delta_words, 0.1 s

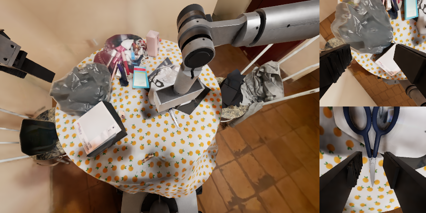R 50 423 188, -4 99 12, 93 0 38, 37. L -333 226 195, 4 98 20, 98 -1 -17, 72. Base. Head 0 66. Camera 472, 0 91 41, 100 0 0

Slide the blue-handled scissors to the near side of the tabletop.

R right 1 down 6 near 1 tipnear 1 close 1 L right 0
